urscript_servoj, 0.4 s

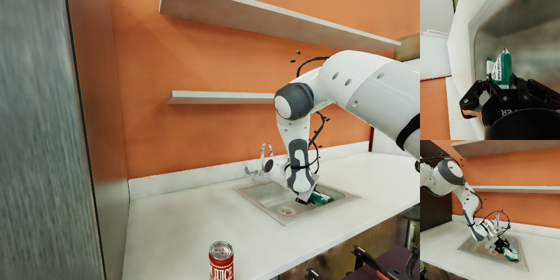R joints 9 53 -31 -107 -59 145 41, 532 -357 71, -11 -80 -59, -3 60 -80, 56. Camera -49 456 513, 92 -37 -13, -38 -93 -4
servoj([0.1494, 0.9215, -0.5481, -1.8750, -1.0252, 2.5265, 0.7128])
rq_move(92)

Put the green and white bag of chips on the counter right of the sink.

servoj([0.1547, 0.9059, -0.5468, -1.8778, -1.0221, 2.5123, 0.7070])
rq_move(91)
